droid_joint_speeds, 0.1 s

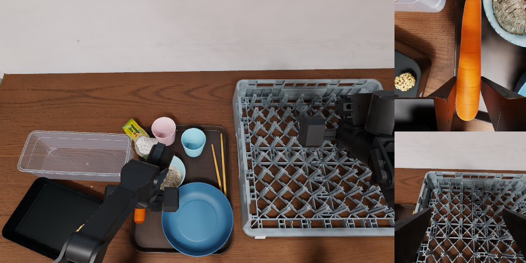R joints -1 70 74 -44 1 0, 353 -256 308, 76 -2 -65, -2 -100 1, 86. L joints -20 90 54 -59 -15 -21, 230 211 78, 1 27 -96, 0 -96 -27, 24. Camera 61 57 837, 46 -2 -89, -4 -100 0

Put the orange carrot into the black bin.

[0.00, 0.00, 0.00, 0.00, 0.00, 0.00, 0.00, 0.63, -0.41, 0.44, -0.74, 0.19, 0.08, 0.88]
